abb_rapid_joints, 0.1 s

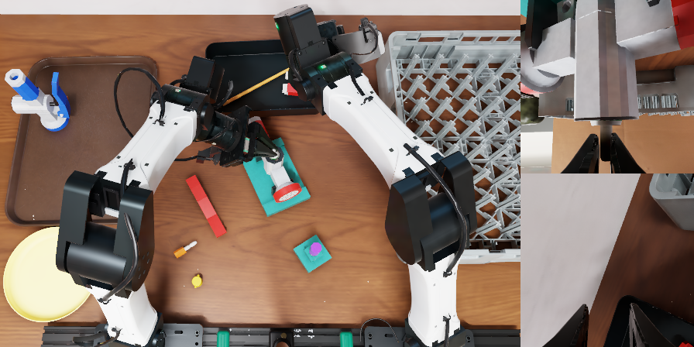R joints 28 125 107 -28 45 89, 551 -102 201, 76 -39 -52, -64 -35 -68, 24. L joints -15 111 79 -46 51 -105, 347 25 135, -6 -78 -62, 100 -9 2, 6. Camera 29 38 898, 34 1 -94, 1 -100 0
T_ROB_R: MoveAbsJ [28.3,124.8,106.8,-28.2,44.5,88.8], vmax, fine, tool0;
T_ROB_R: g_MoveTo 24.0;
T_ROB_L: MoveAbsJ [-15.2,110.6,78.6,-46.0,51.4,-105.1], vmax, fine, tool0;
T_ROB_L: g_MoveTo 6.3;

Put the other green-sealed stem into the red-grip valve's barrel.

T_ROB_R: g_MoveTo 24.2;
T_ROB_L: MoveAbsJ [-15.0,110.7,78.1,-45.2,51.0,-105.4], vmax, fine, tool0;
T_ROB_L: g_MoveTo 0.0;
